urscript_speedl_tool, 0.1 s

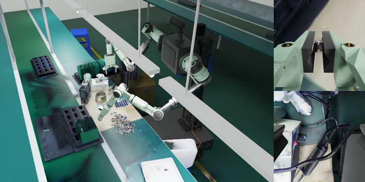R -250 1178 2034, 0 100 2, 94 -1 34, 75. L -276 1206 1396, -44 86 25, 47 -2 88, 8. Camera 1282, 0 56 83, 100 0 0

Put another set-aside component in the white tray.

speedl(in_tool([0.000, 0.000, 0.000, 0.00, 0.00, 0.00]), a=5) # right
rq_move(0) # right
speedl(in_tool([-0.260, -0.319, -0.186, 0.42, 0.03, -0.92]), a=5) # left
rq_move(233) # left
